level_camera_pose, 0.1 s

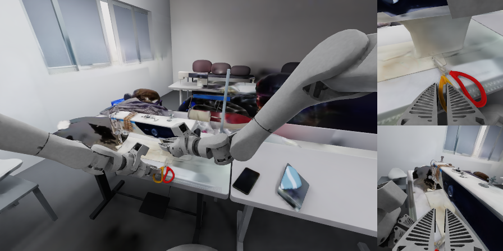R -122 413 607, -67 38 64, 64 -14 76, 22. L -162 562 589, 39 71 59, 83 0 -55, 20. Base. Camera 581, 0 46 89, 100 0 0
R470603402433538564564486576022 L460641397539571559583500445020 B500500500

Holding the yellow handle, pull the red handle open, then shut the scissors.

R470610403444540573577494563021 L460641397539571559583500445021
